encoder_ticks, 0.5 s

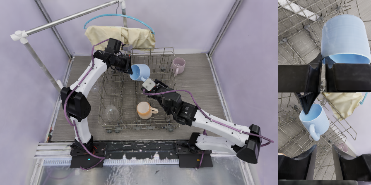R joints 58 58 48 0 32 -31, 267 -75 303, 89 44 -15, 44 -68 58, 38. L joints -25 110 109 -51 22 -8, 404 51 226, 37 -57 -74, -47 -80 38, 7. Camera -161 -8 953, 50 1 -87, -1 -100 -2
2703,2711,2597,2047,2406,1694,38,1767,3303,3289,1468,2296,1953,7

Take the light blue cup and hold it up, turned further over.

2533,2763,2685,1963,2054,1928,37,1837,3177,3040,1870,2409,1936,0
